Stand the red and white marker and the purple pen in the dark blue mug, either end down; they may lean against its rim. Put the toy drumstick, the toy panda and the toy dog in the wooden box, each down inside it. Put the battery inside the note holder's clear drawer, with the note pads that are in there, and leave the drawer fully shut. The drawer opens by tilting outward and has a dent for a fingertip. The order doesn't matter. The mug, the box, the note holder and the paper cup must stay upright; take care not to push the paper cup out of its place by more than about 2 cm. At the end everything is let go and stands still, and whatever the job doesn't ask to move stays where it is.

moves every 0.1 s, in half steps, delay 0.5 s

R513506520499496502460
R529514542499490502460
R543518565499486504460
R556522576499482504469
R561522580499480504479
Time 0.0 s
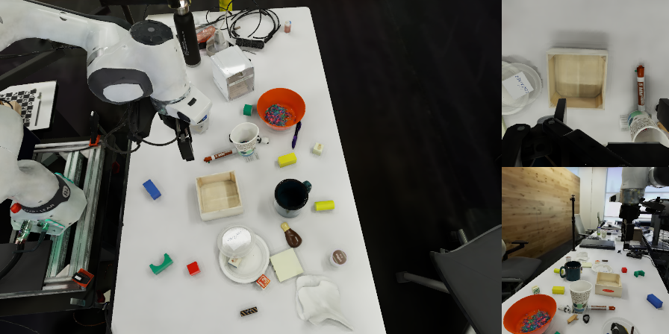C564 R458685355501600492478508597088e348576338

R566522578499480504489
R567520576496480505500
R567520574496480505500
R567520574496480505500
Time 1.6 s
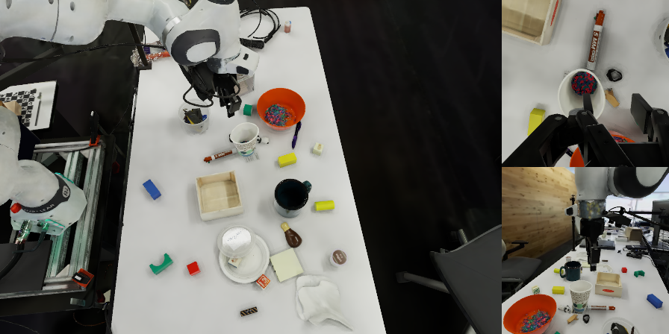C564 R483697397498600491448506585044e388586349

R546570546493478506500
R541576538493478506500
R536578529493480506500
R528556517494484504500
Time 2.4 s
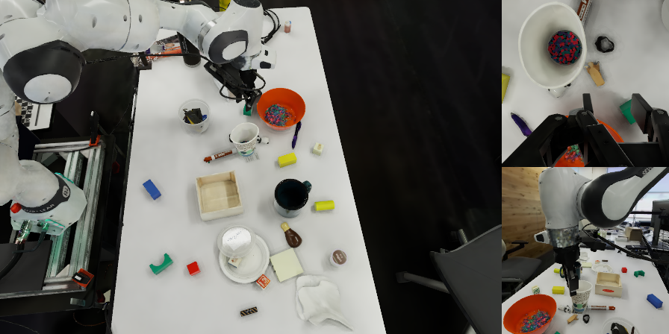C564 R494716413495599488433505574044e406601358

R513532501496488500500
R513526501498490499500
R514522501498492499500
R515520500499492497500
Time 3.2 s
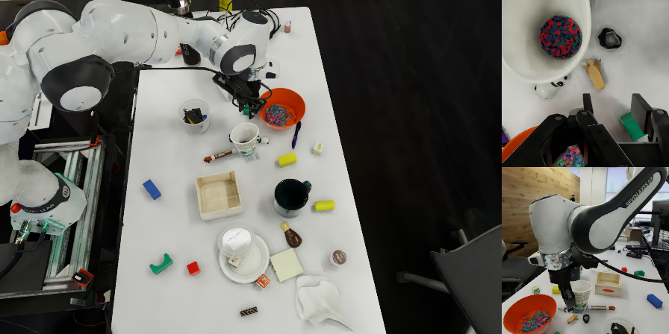C564 R495728414492599486427503568044e413610361

R515506500497494497500
R515502500497494497500
R513502499497494497500
R512502498497494497500
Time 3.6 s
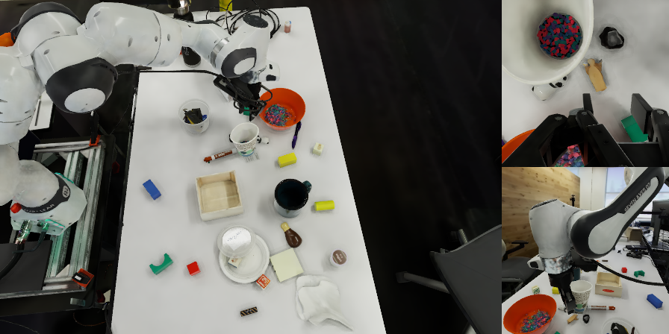C564 R495731414492599486426503567044e414611361

R509502499
R507502498
R504500500
hold
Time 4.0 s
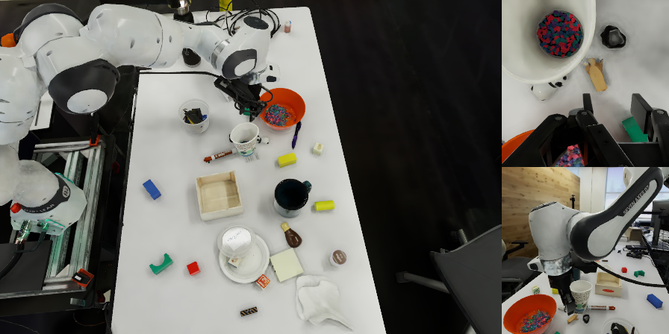C564 R496732414492599486425504566044e414612361

hold
hold
hold
R497522497
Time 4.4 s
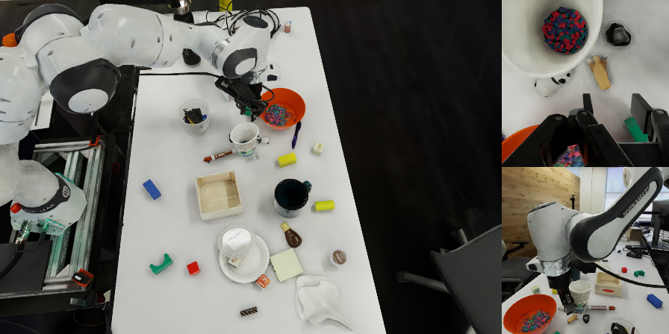C564 R497732414493599484424505564044e414612362

R495544491502498501500
R494564489502496501500
R490570487
R487558489500496500500
R488546491
R488534491
R490526492
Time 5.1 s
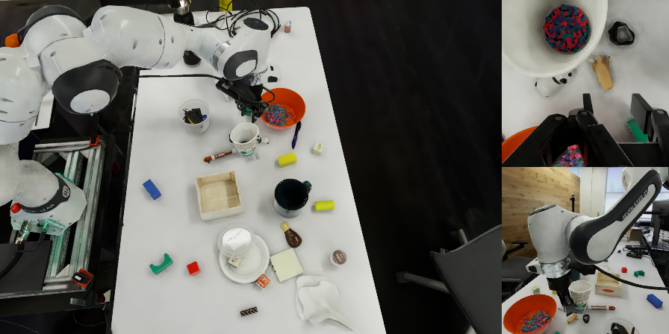C564 R498736414494599484423505564044e415614362

R490520492
R490518494
R490518494
R490516494
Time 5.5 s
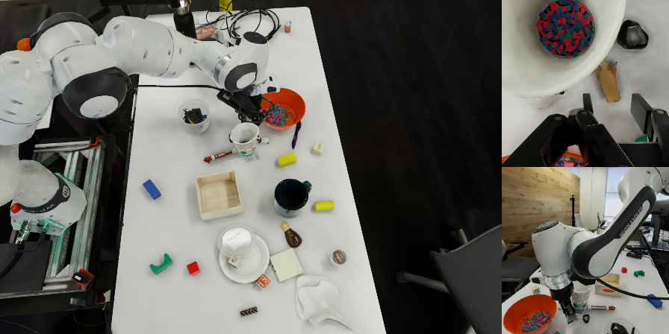C564 R497745412494599484422505562044e418618363

R490516494
R490516494
R489510496
R489506496
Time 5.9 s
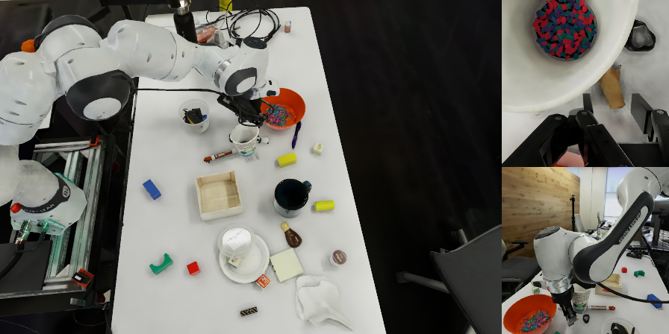C564 R497748412494599484422505562044e418619363

R489506496
R489506496
R489506496
R489506496
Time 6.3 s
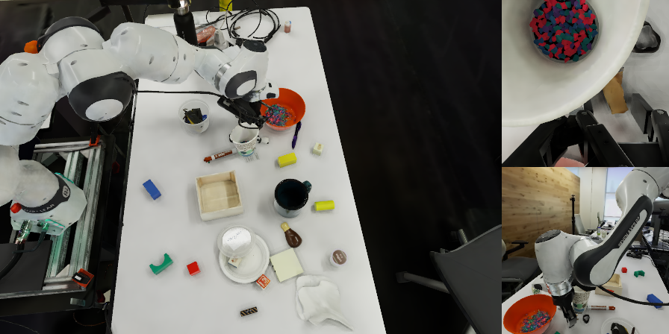C564 R497750411494599484422505562044e419620363

R489506496
R489506496
R489506496
R489506496
R489506496
R489506496
R489506496
R489502496
R489498496
R489498496500500500460
R489498496500500500460
R489500496500500500460
R490500492500500500470
R491502490500500500480
R494500489499502502484
R494500489499502502484
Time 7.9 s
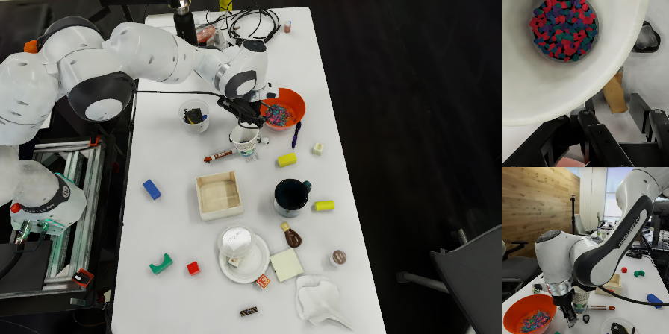C564 R497749412494599484421505562031e419620363

R494500489499502502484
R493500491
R494500493
R493500495
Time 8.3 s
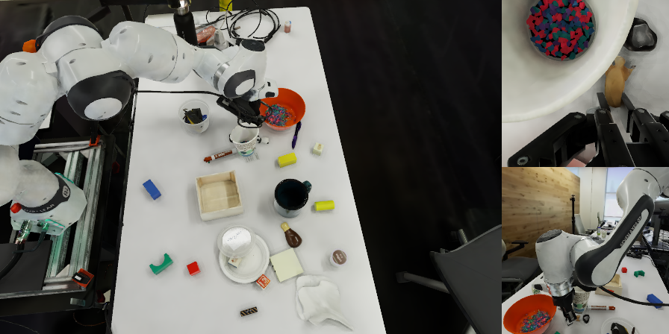C564 R497749412495599485421505561016e418619363

R495500496
R496500499
hold
hold
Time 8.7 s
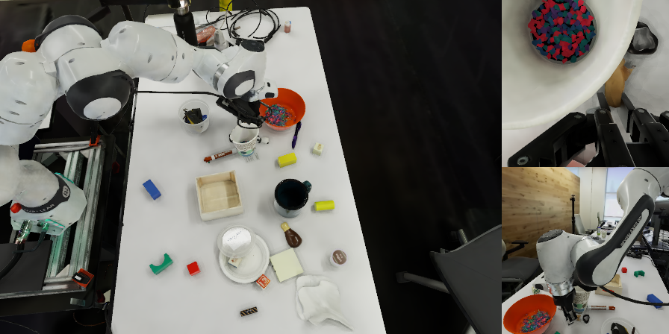C564 R496749411495599484421505561016e418619363

hold
hold
hold
hold
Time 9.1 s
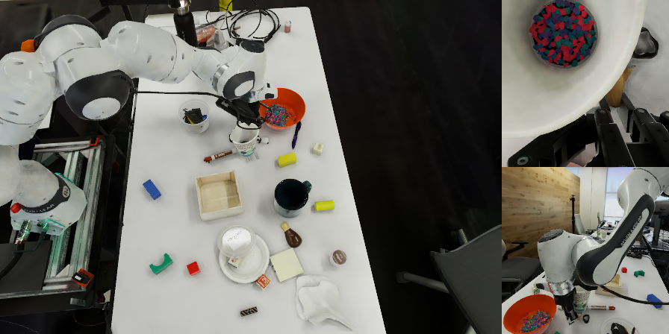C564 R496749411494599484421505562016e418619363

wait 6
R496468509
R493434517
R494388526
R498348532
R497324525507512498490
R495316517512522498490
R489334485515532500490
R481356456517536500490
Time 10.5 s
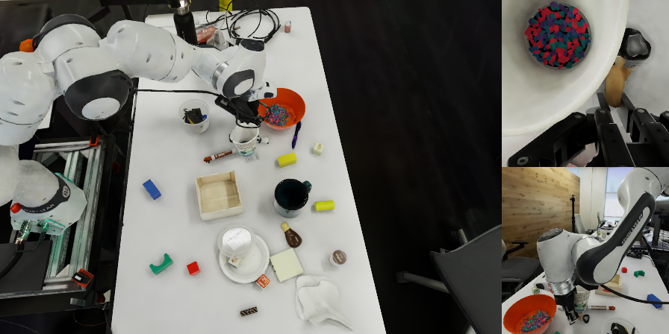C564 R494746412493598484421504562016e417616362

R476392430517536500490
R472420418517534500490
R470444413515530500490
R472458414516530498490
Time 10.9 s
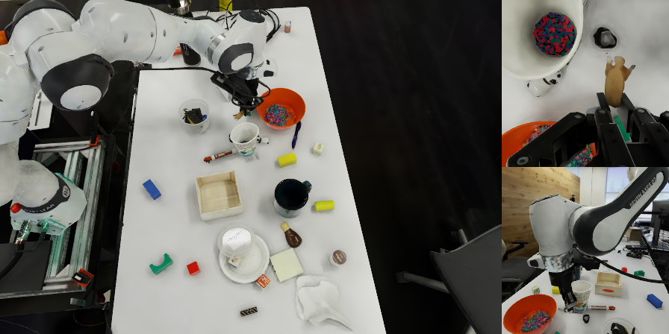C564 R494722416492599488427502568016e410606359

R473470416517528496490
R478476416517528496490
R481482413517528494490
R483486412516526491490
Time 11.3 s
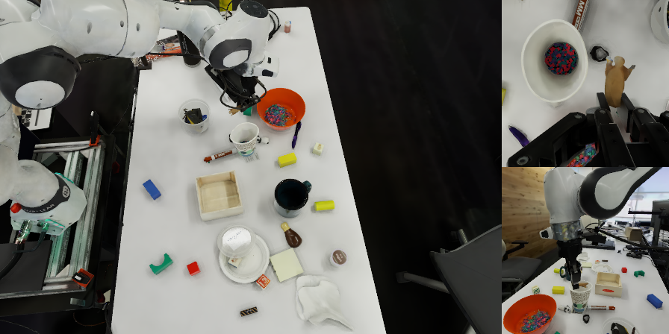C564 R490709404487599497441495580016e403596352

R486490411516526491490
R488494411516526491490
R490496412516524491490
R493500413516524491490
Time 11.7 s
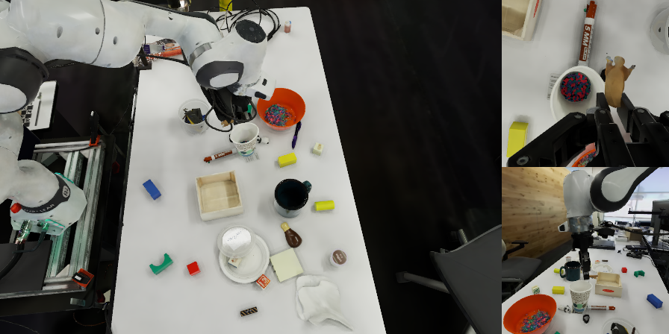C564 R486709391485599505455488589016e397590345

R495504414516526491490
R496506417514526491490
R498510418514526491490
R500512418514526491490
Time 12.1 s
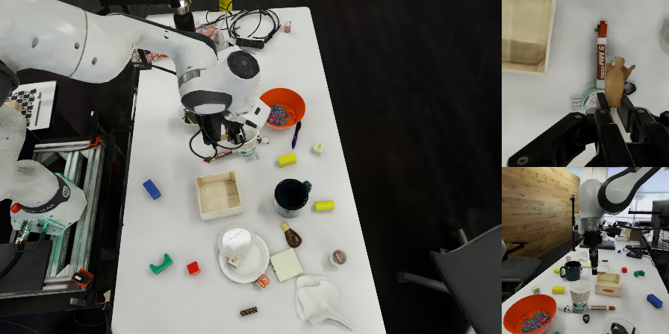C564 R482711377485598514469482593016e392587340

R502518419513526490490
R504522420513526490490
R507532429513526490490
R510542437513526490490
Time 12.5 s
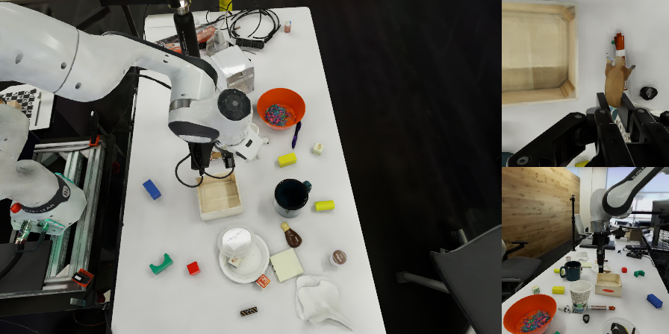C564 R478716363486596523484475596016e389585337

R520556467509516488490
R529568492504508489490
R535548505502502490490
R539546516500500489490
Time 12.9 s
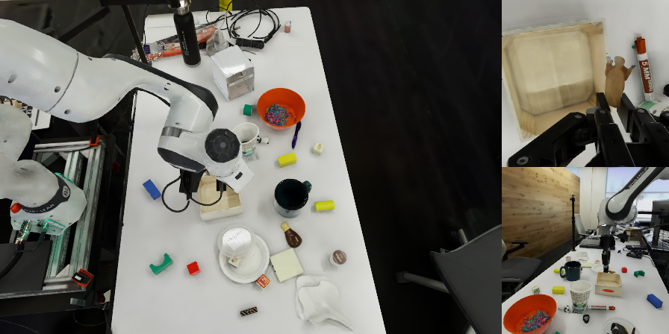C564 R475722351490595531499469595016e390585333

R542540519500498489490
R546538520500498489490
R546526514500498489490
R549522513500498489490
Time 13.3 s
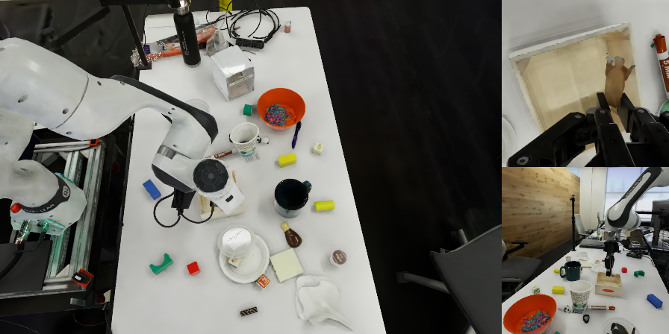C564 R473732348493593535507466594016e393587331

R550518509500498489490
R550516509500498489490
R548514508500498489490
R548512508501498487490
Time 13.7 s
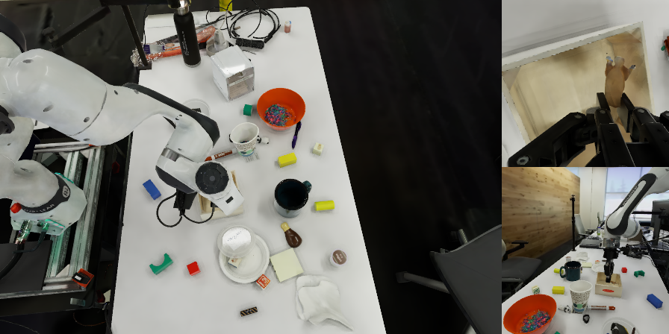C564 R472738351492594534507466594016e398590330

R546512508501498487490
R546512508500498489490
R546512508500498489490
R545506505500498489490
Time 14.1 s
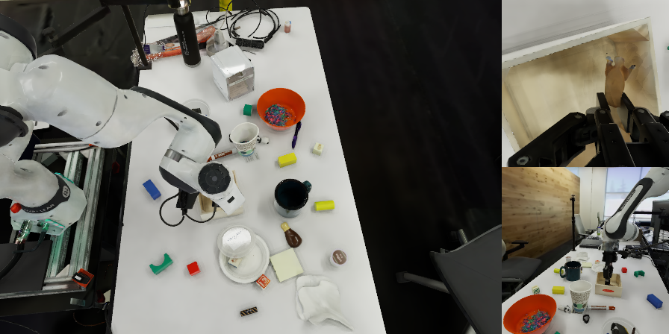C564 R473742352492594534507466594016e401592330

R546502503500498489490
R544496502500498489490
R545494501500498489490
R543494500500498489490
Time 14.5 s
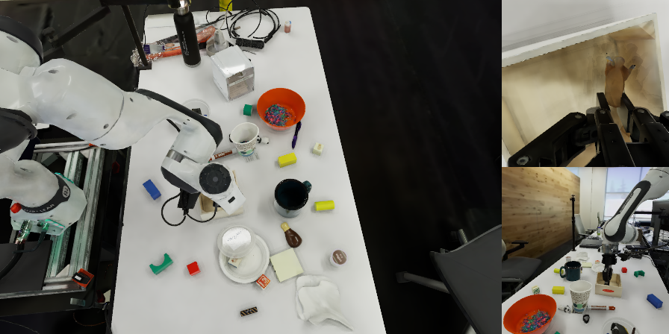C564 R473745353493594535507466594016e402594330

R542494502500498489490
R534496501501498492490
R522498498
R510500496
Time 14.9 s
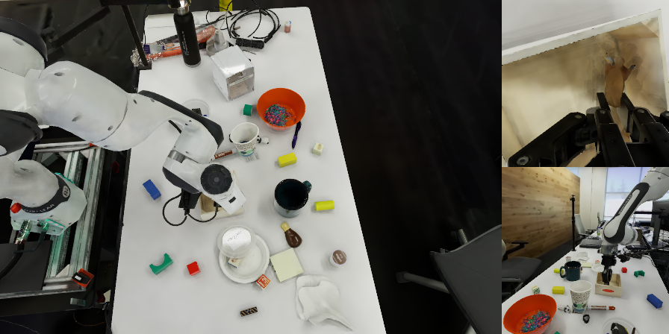C564 R474746353493594535507466594016e404595330

R504502495
hold
hold
hold
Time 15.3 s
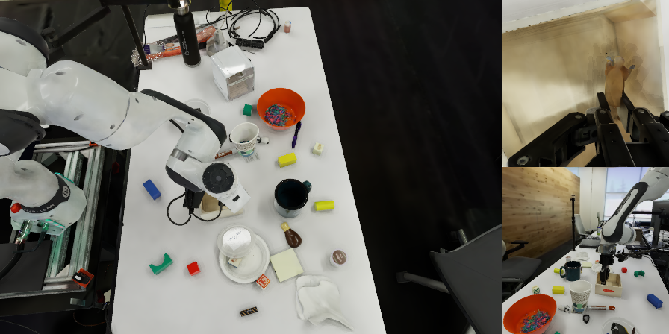C564 R478744354496594535505465594016e404595330

hold
hold
hold
hold
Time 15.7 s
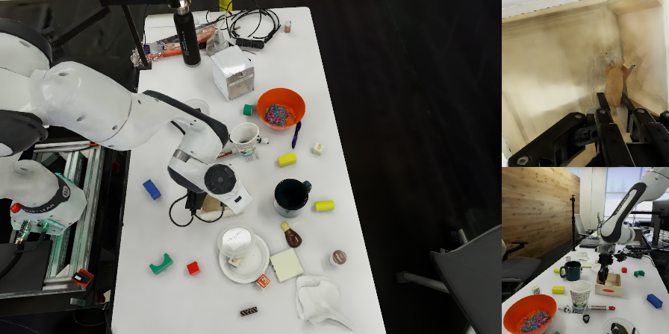C564 R479745353496594535504465594016e405596331

hold
hold
hold
R498498499500500500514
R498498499500500500510
R498498499500500500510
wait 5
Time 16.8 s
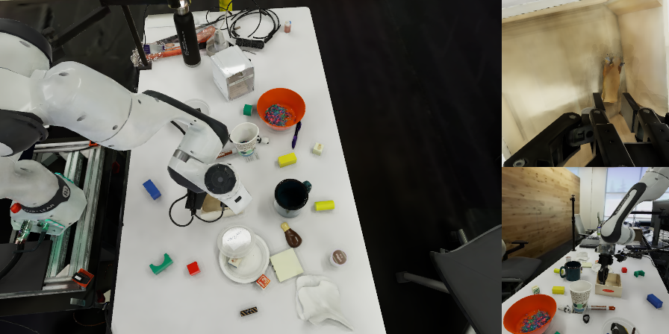C564 R479745353496594535504465594027e405596331

hold
hold
hold
hold
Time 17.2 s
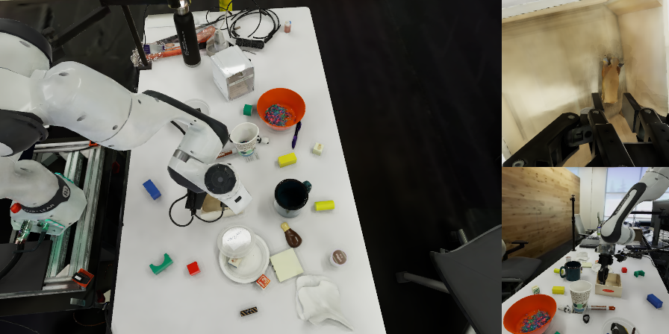C564 R479745353496594535504465594026e404595331

R497468492
R493438484
R488396476
R481366471
R495358481497494503524
R508362490492486503524
R523392511490482504521
R538422528489482506512
R550450541491482507500
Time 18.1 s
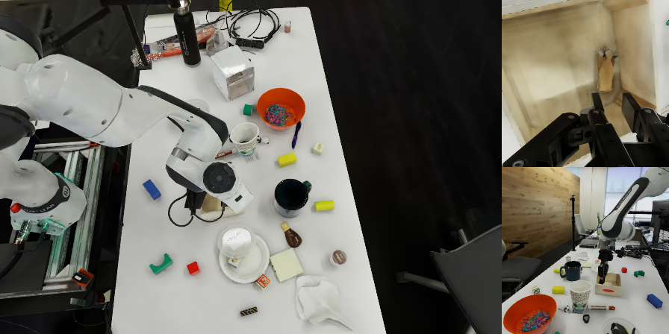C564 R481735351498593536504464593026e399591331

R557468551491482507500
R562480555491482507500
R568488555491484507500
R571496559491484507500
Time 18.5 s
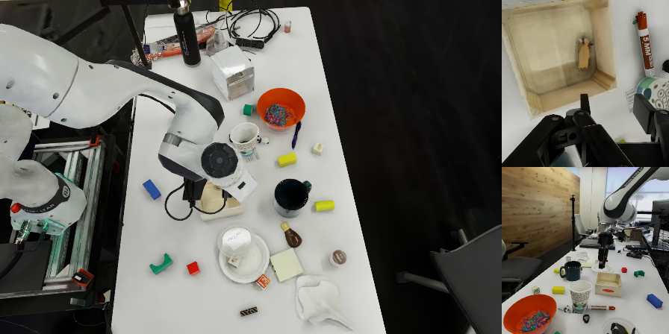C564 R483717351497594534497466594049e390585333

R573500559491484507500
R573508559489484506500
R573512559489484506500
R573520561489484506500
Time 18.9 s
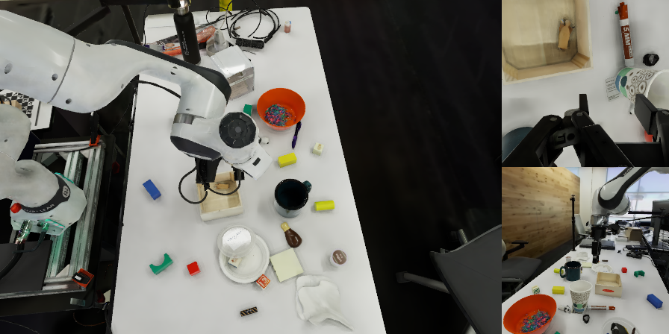C564 R491708361494595531487469594050e391586335

R572526563489484506500
R572536563489484506500
R570544562489484506500
R565556558490484504500
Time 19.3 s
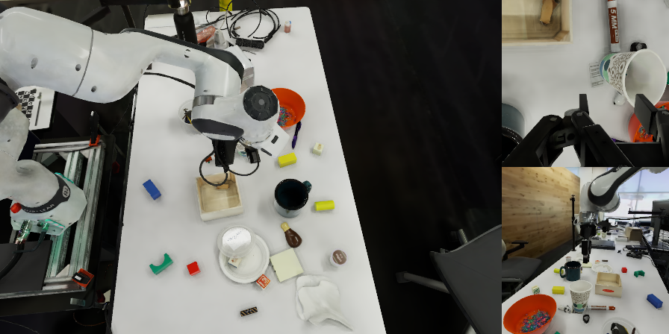C564 R499706371491596527479471593050e398591338

R561566557490484504500
R551578550490484504500
R543584543488486504500
R535568527490490504500
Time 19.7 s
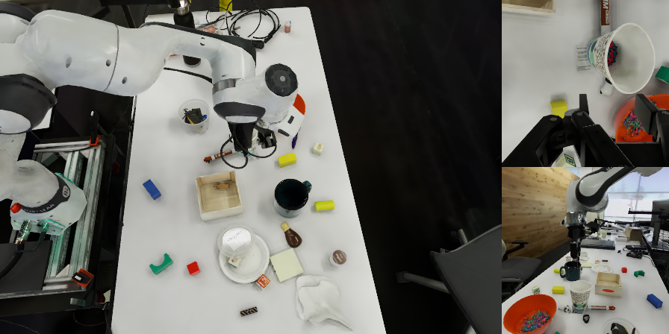C564 R507707382488596524470474592050e406598341

R526564517490492504500
R521558506490492503500
R518556503490492503500
R514552501490492503500
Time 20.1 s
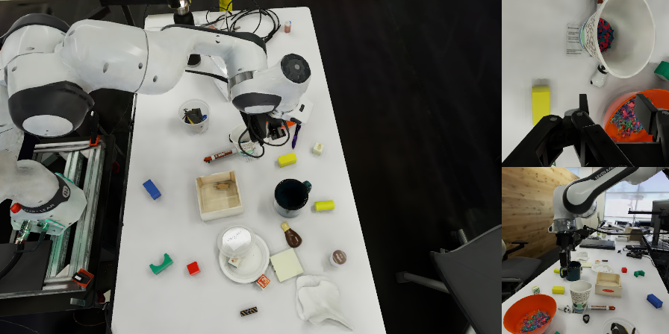C564 R512716391486597520461476589050e414606345

R513548501491492501500
R512544498493494502500
R510540496493494502500
R511538494494494500500
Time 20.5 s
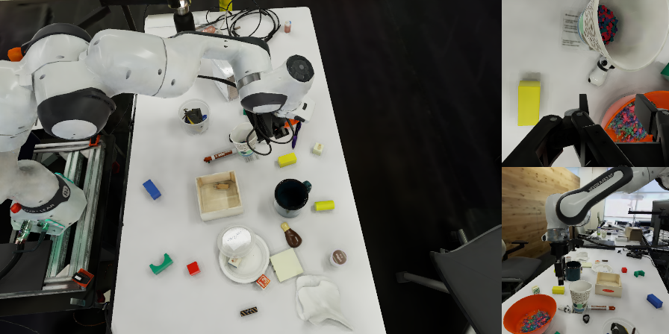C564 R514723395484597518458477588050e419613348

R512536492494494500500
R511536494494494500500
R513534494494494500500
R514530493494496500500
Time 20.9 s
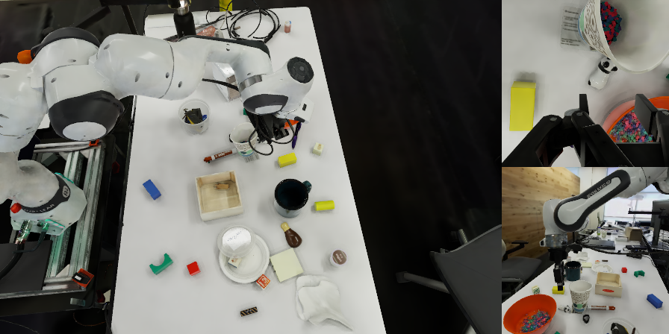C564 R514727397483597516456478587050e420616349

R514526493494496498500
R514522491494496498500
R515520489494498498500
R514520491494498498500
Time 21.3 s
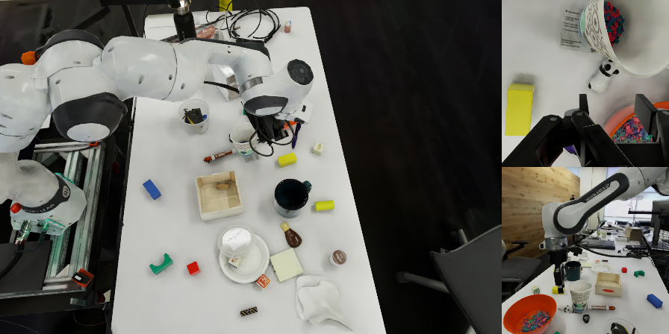C564 R513730397482597516455478586050e421617350

R514520491494498498500
R514518493
R510514497
R506506500
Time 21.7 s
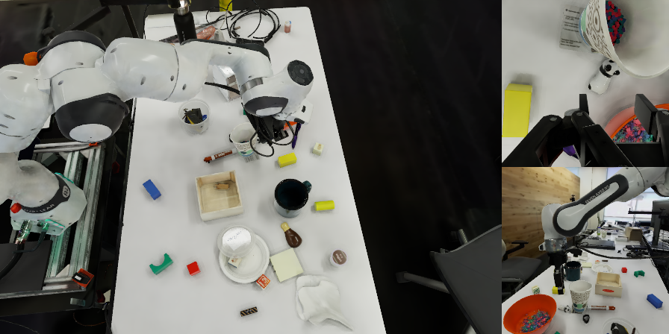C564 R513730397482597516454478586050e422618350

hold
R501496503
R497496501
R496498500
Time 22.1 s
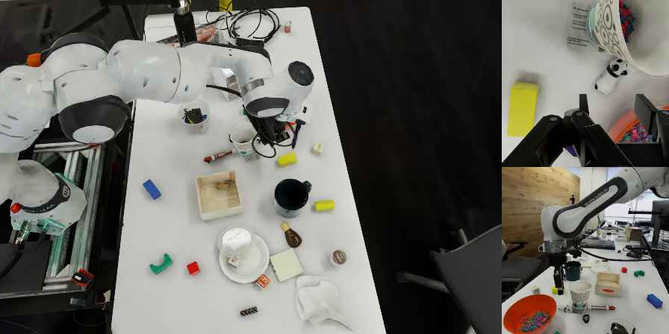C564 R515733396483598513452480586050e422619350

R496498499
R496498499
R496498499
R496498499
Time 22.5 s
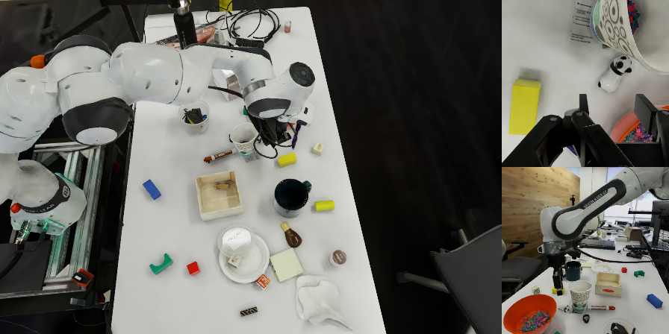C564 R516733396483598513453480586050e423621350

R496498499
R496498499
R488512504497498501500
R478526511
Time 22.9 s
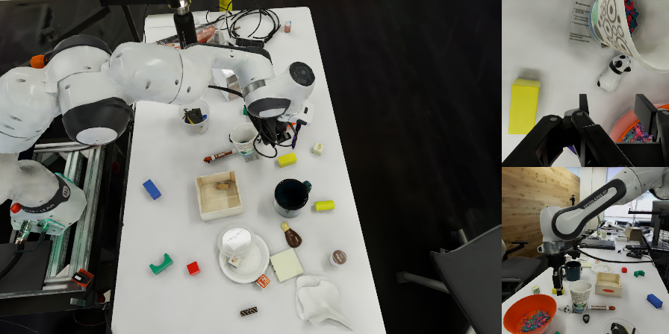C564 R516733396483598513453481586050e423621350

R472540517496496499500
R468548520
R476550518
R480546512
R490540504
R494534500
R498530499
R498526499
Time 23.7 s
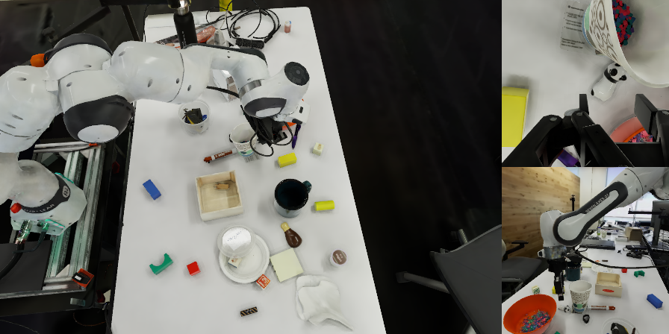C564 R511738399483598511451482586050e423621352

R498526499
R497526501
R497526501
R499526502
